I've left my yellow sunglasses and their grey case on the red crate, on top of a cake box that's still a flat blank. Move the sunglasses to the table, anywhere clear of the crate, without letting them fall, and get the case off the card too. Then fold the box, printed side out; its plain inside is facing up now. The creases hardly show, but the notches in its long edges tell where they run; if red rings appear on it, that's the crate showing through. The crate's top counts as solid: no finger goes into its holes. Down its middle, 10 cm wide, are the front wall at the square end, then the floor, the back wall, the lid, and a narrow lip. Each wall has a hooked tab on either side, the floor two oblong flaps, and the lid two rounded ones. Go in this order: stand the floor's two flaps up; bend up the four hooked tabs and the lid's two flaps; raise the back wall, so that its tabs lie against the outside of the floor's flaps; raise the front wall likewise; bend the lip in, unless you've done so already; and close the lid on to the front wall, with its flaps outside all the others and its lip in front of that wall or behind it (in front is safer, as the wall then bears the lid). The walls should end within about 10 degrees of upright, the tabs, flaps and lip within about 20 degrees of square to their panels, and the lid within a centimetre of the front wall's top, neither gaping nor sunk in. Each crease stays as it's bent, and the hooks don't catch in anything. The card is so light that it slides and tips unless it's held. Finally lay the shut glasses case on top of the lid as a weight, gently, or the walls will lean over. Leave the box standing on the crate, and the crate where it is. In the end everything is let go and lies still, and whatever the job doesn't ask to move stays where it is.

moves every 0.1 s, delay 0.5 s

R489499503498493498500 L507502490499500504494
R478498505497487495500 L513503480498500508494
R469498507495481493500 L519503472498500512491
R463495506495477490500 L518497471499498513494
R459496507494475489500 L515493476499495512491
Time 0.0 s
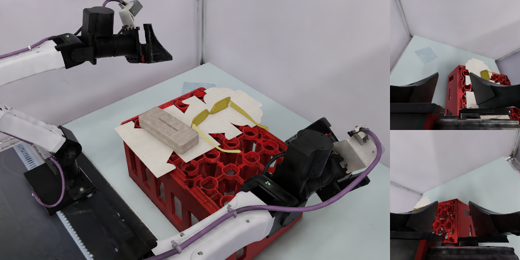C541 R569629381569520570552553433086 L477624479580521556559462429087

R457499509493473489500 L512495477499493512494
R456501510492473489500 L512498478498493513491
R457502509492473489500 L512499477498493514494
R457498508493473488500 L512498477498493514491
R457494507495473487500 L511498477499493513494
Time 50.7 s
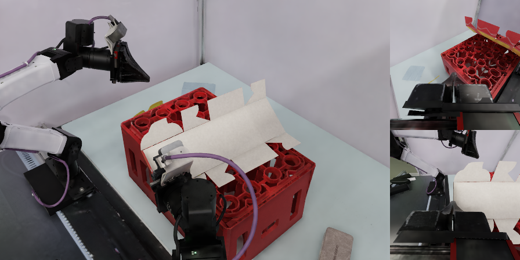C541 R475638379446493584584495554001 L469632463599514497497500400000

R499530509494512485500
R499524511489509481500
R502517516484508478500
R498515514482506477500
R495517510480502477500
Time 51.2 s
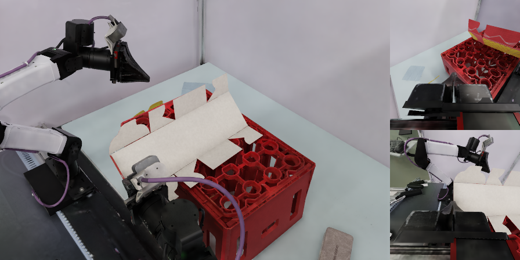C541 R463637369442487580581491558000 L469632463599514497497500400000

R493521507479499477500
R494523505478498478500
R495523504478497479500
R496521502483497484500
R497520501483497484500
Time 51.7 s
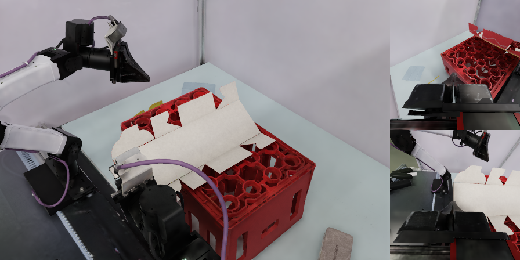C541 R463639374449510586584485551001 L469632463599514497497500400000

R496521500482496484500
R496514500485496487500
R496512500490496491500
R498512498493496495500
R497508498496496497500
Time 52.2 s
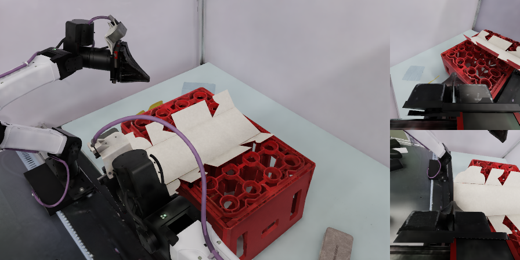C541 R461645376455540580581480555001 L469632463599514497497500400000

R495505500497496499500
R494503501498496499500
R494502501498496500500
R494501501499497500500
R495501500
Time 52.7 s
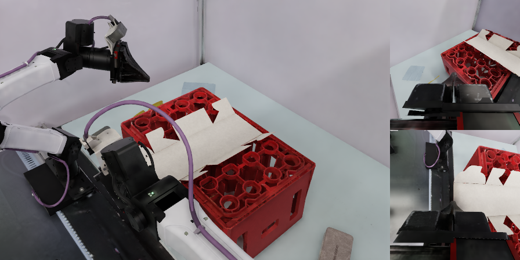C541 R462647375460553575579479557001 L469632463599514497497500400000

R497500500
R498499500
hold
hold
hold
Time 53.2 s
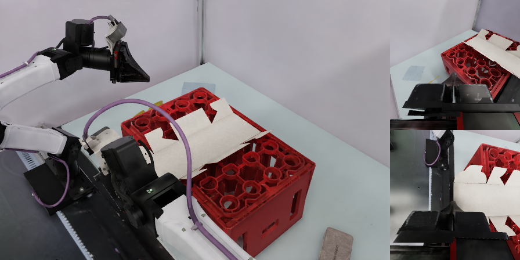C541 R461648376459555573578479559001 L469632463599514497497500400000

hold
hold
hold
R500499501501500500515
R499499501500500500515
R499499501500500500513
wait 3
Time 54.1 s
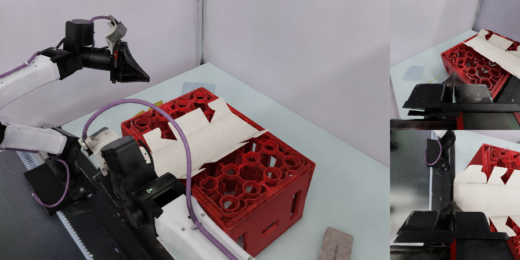C541 R461648376459555572577479560001 L469632463599514497497500400000

hold
R501485500 L503502496500502500500
R502471499500501501500 L506504492500504500500
R503458499 L509506489500506500500
R505473496 L508507490500505500500
R521491493499503500500 L509510490499505500500
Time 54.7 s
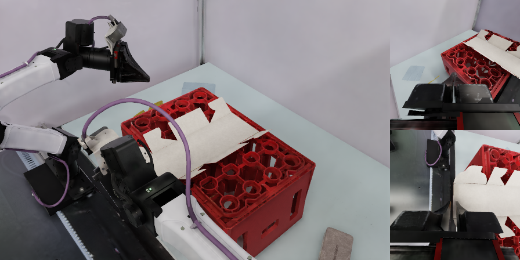C541 R461648376458555572577479560014 L469632463599514497497500400000

R537507491500507502500 L510513489498505501500
R544508489501508504500 L511514488498506501500
R547506487503508507494 L511513488498506501500
R543506488504507508494 L511513488498506501500
R542511490504506508500 L511513487498506500500
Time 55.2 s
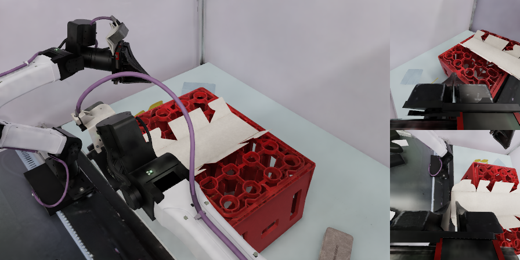C541 R461632378457548576579480558014 L472632460599513491490502400000

R540511491504505509500 L511513487498506500500
R537507492506504510500 L511513487498506500500
R534505492507502510500 L511512488498506501500
R530504492507500511500 L511512487498506501500
R528505493507498511500 L511512487498506500500
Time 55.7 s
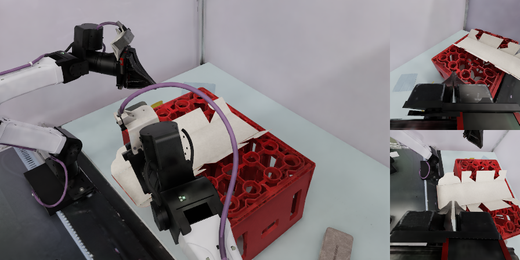C541 R480630375466537586589484542008 L476634455598513482481502402000

R524505494507496512500 L511513486498506500500
R520509500507494511492 L512514486498506501500
R518512506507492510492 L512511485499506500500
R515515510506491508500 L511510487499506500500
R517521518503492507500 L510511488499505500500
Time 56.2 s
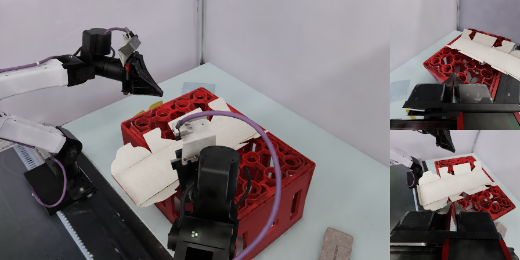C541 R504628372483522596598492519008 L480638449595512472471500404000

R518525523502494506500 L510511488499505500500
R518527526501495505500 L509511487499505500500
R513523521500497504500 L507510490498504501500
R511520518500498503500 L506509492498503501500
R508517515500498502500 L505509493498503501500
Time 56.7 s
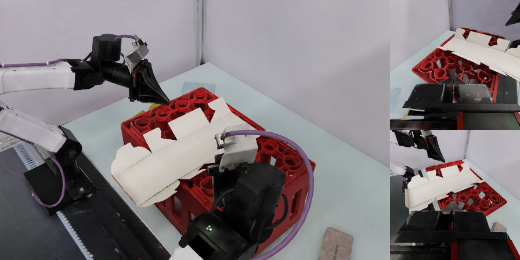C541 R515631374482513598598497518000 L484640445592512464464500407000

R508518513 L504509492499503501500
R507521512498499504500 L504509492499503501500
R505521509498499504500 L503509492499503501500
R502519507498500504500 L502509493498502501500
R501518505498500504500 L501509494498502502500
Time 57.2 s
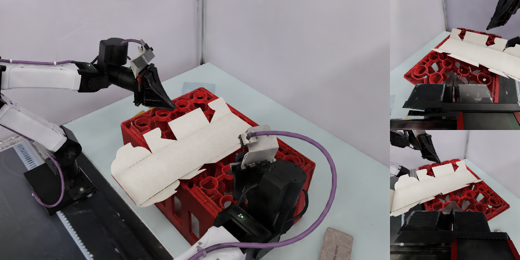C541 R523637384478511597597498522000 L488642441590511458458501409000

R500518505497500505500 L501509494498502502500
R501519505496500506500 L501508494498502502500
R501520505496500506500 L501508494
R500519503496500506500 L500507495
R498516500496500505500 L500507496
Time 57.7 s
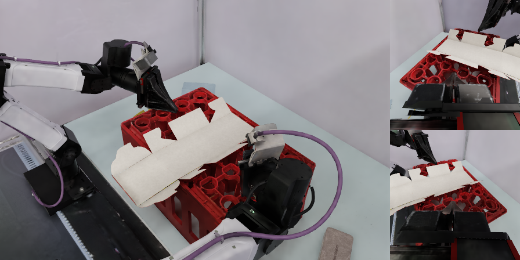C541 R526639387477510597597496523000 L489643439589511456455501411000

R496515498496500505500 L499507496
R495515498496501506500 L499508496
R495515498496501506500 L499507496
R495515498496501506500 L499507496
R496514497496501505500 L499507497
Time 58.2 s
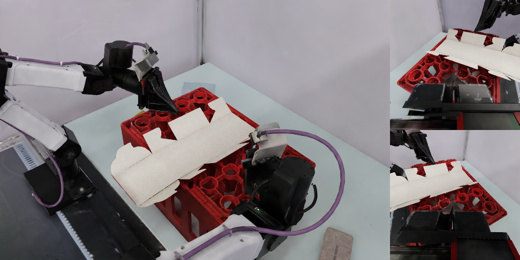C541 R528641390477510597597496524000 L490643439588510455454501411000

R498508498497501503500 L499505499
R499504499 L500503500
R499502499
R499501499
hold
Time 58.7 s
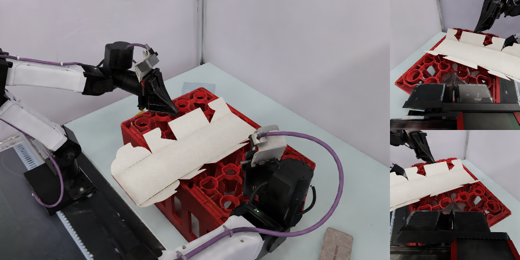C541 R527644389477511597597500524000 L489644438588511454453500411000

hold
hold
hold
hold
hold
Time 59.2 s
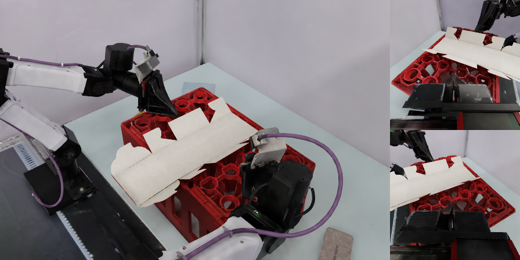C541 R527644389477512597597502523000 L489645438588511454454499411000

R494499508501498500500 L506501493500502500500
R487499516501496500500 L513502486500504500500
R484499520501496500500 L516501482500504500500
R488499521 L516498484
R496490517 L512489490
R499481515502503498500 L511480493
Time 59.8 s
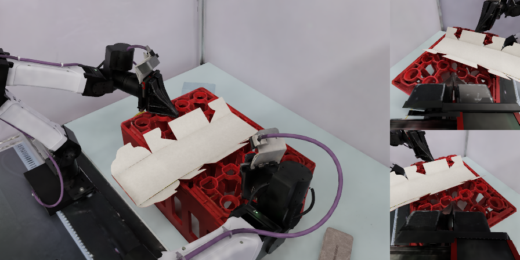C541 R525645390476512596597502524000 L490645437587511453453499412000

R500476515503503498500 L511475495
R498473516503503498500 L512472494
R496480516 L513477492
R497487516 L512485492
R498492515 L511489494
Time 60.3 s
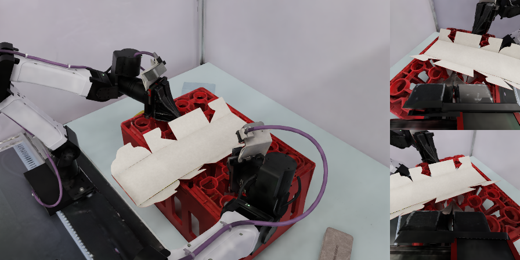C541 R519645395471513595596504529000 L494646430585512449449499414000

R500493514 L509489496
R500492512 L509487497
R501490512 L509485497
R501489512 L509485497
R501490512 L509484497
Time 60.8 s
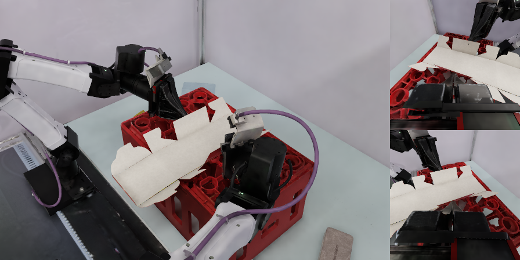C541 R516640399472512595596501528000 L498641426585512449449499414000

R502490510 L507484499
R503489508 L505484501
R504489506 L504484502501499497500
R504488506 L503485502
R503489506 L503485502
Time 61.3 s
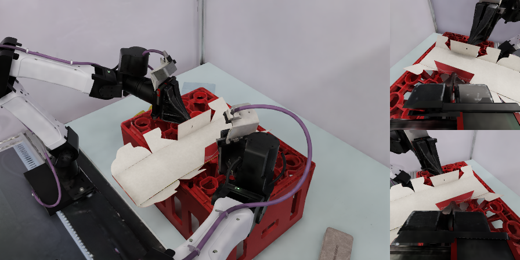C541 R514640402472514595596503527000 L500642423585513450450498414000

R503489506 L503485502
R503490505 L503486501
R502493503 L501492501
R501496502 L500498501
R501497501
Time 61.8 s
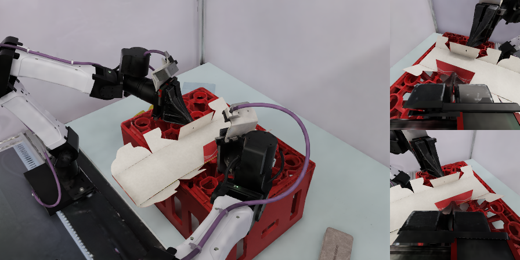C541 R515640403473514595596503526000 L501640423586513450450498413000

hold
hold
hold
hold
hold
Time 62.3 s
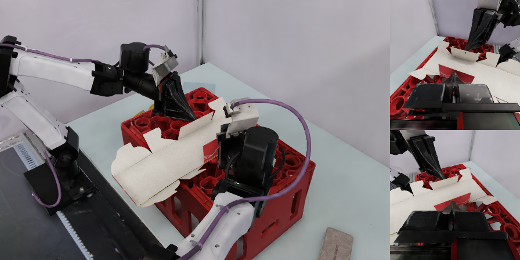C541 R515638404474512596597502526000 L501638423586511451450500413000

R509501488 L490500512
R519502477 L481501523
R526503466 L472501532
R518504467499497500500 L473504524
R514511469498494500500 L476513521500505502500
R516519473497492501500 L480522523499507503500
R517522477496493502500 L483525523499506504500
R520523494496493502500 L500526522499506504500
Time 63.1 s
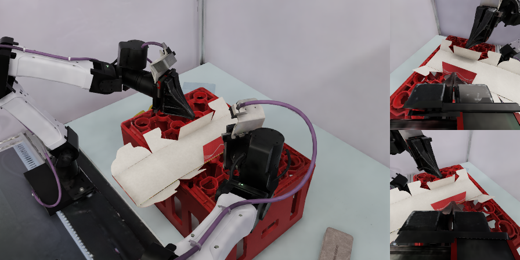C541 R524635399480510597598501520000 L498635432589510455455500411000

R516521511497492502500 L516524514499507503500
R510515515498493501500 L519518508499507502500
R516509520501495499500 L526509513501505498500
R518503523502496497500 L529501516503504495500
R516500520503496496500 L526497513504504494500
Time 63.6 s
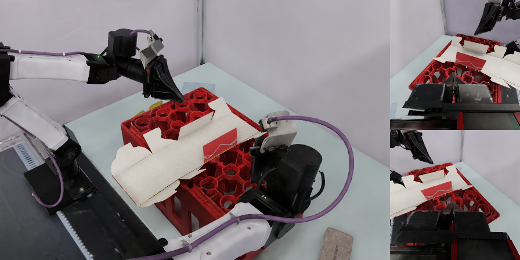C541 R535639392479511597598502521000 L494639444589511455455499411000

R518504523502496497500 L528502516503503495500
R519505523502497497500 L529503516503503496500
R516504520502497497500 L526501514503503495500
R502503519501497498500 L522501501503503496500
R488501516501497498500 L516499487503503496500
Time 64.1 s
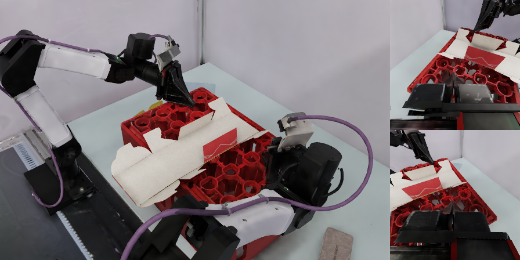C541 R544643401477513596597505523000 L504645451587513453453494412000

R482498517501497498500 L516498480502503497500
R484499517 L517499481
R490495514 L515492487
R493489511 L513483492
R493485510 L512478492
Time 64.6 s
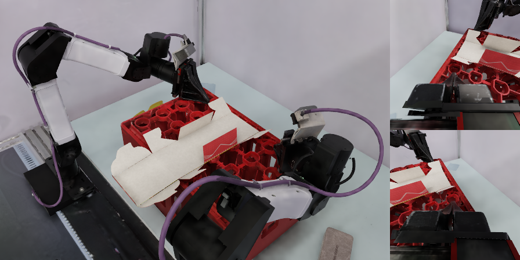C541 R546644409474512596596503526000 L512646452586512451451498413000

R491486510498502502500 L511481490
R490494508497501503500 L508489488498499502500
R490499505496501503500 L506495488498499503500
R492501504496501503500 L505497490498499503500
R493502503496501503500 L505497492
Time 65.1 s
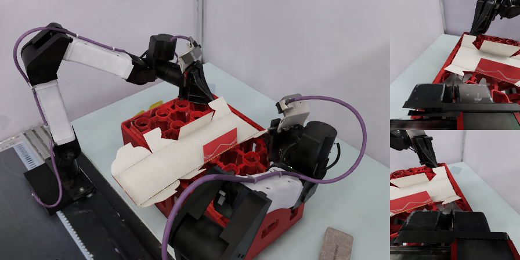C541 R543640415473510596596499528000 L517641448586510450450501414000

R493502503497501503500 L505497492
R493503503497501503500 L505498492
R495504502497501502500 L503499494
R496503500497501502500 L502500496
R498504499497501502500 L501501497
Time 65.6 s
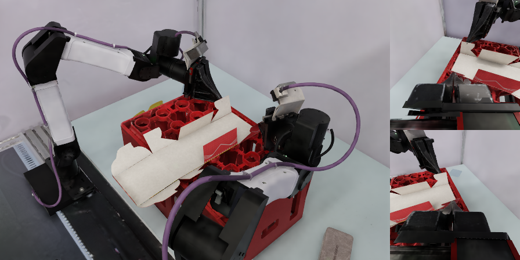C541 R540637418473510596596499527000 L520638444586511451450500413000

R498504498497500502500 L501501497
R498505498497500502500 L501501497
R497505498497500502500 L501501497
R498504498 L501501497
R498503498
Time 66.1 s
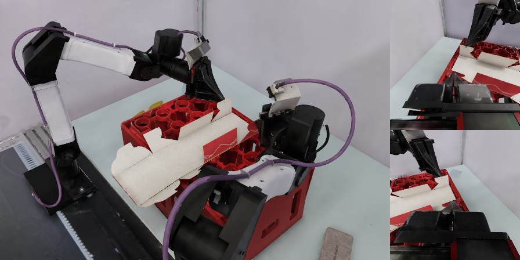C541 R539636420474510596596499526000 L521638443586511451451500413000

R499501499
hold
hold
R499498500
R499498500
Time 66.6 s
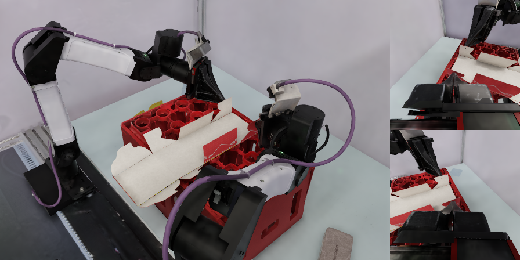C541 R539638419474512596596502526000 L521638442586512451451499413000

R500498500
R500498499
R500498499
R500498499
R500498499
R500498499
hold
R509499488 L490501512
R519500476 L481501523
R524501469 L475502528
R520508460 L465505529
R510516457499496501500 L457507519501503499500
R500521461498494502500 L457507509502505498500
R484519465498494502500 L456507491501505499500
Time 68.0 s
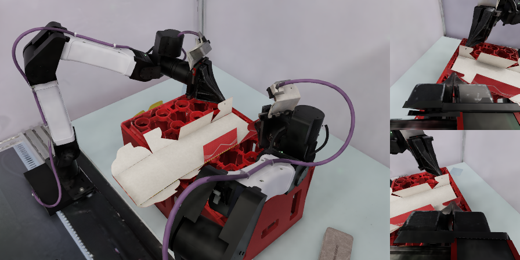C541 R542636416476511596597502524000 L520638446587512452452498412000

R469516469498494501500 L458507475501505499500
R462515471498495501500 L460509467501505500500
R459512471499496501500 L460508465501504499500
R460514473498496501500 L462509465501504499500
R462519476497497503500 L464513467500504500500
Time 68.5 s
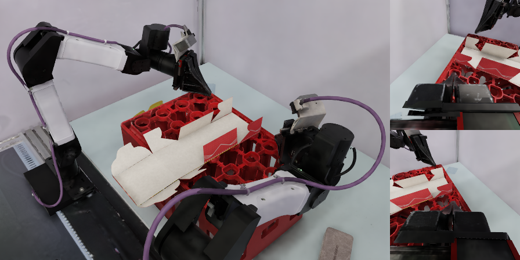C541 R548637403478511597598501522000 L509639455588511454454498411000

R463520475496497504500 L464513467500503501500
R463521474496498504500 L464514467
R466522476495499505500 L465516468499502503500
R465522476494499506500 L465517469498501503500
R467523477494500506500 L467519472498500504500
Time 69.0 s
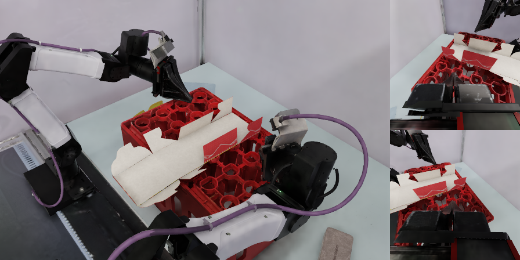C541 R533637392476509597597497525000 L495639444587510452452500412000

R470525478493500507500 L469521473497499505500
R480525484492501508500 L477520481497499506500
R485524488492501508500 L481520485496499506500
R488525490491501509500 L484522489496498507500
R488526491491501509500 L484524488496498507500
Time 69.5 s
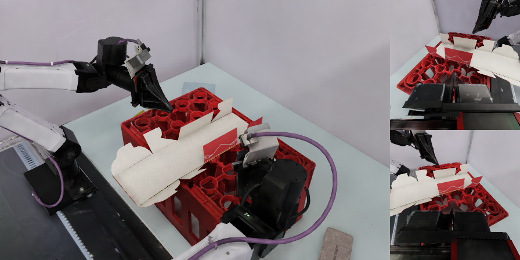C541 R518637383473507596596493527000 L482639432586508450449504414000

R488524491492501508500 L486522489496499507500
R490521493493501507500 L488519491497499505500
R492522494493501507500 L490519493497499505500
R494522496493501507500 L491521493497499506500
R495522496492502507500 L491520493497499506500
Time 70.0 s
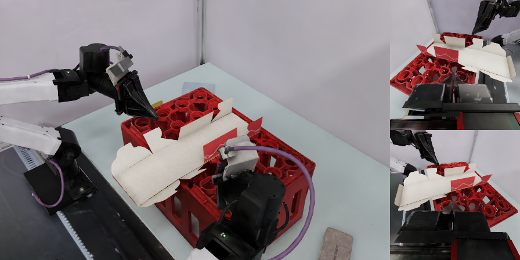C541 R512638378473508596596494527000 L476640426586508450450504414000

R495520496493501507500 L491518494497499505500
R496519497493501506500 L493518496497499505500
R499519499493501506500 L495519498497499505500
R501519501493501506500 L497518498497499505500
R502519501494501506500 L498517499498500505500
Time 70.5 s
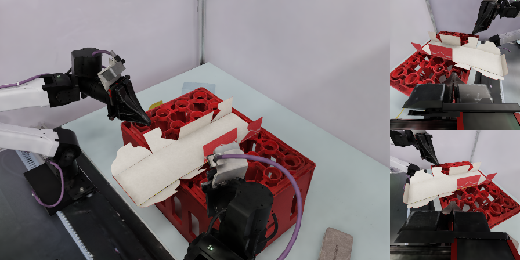C541 R507639375473507596596494527000 L472640423586508450450505414000

R502518502494501506500 L498516499498500504500
R502517502494501505500 L498515500498500504500
R502513502495501504500 L499515500498500503500
R501509501496500503500 L499513500499500503500
R501507501498500502500 L499508499
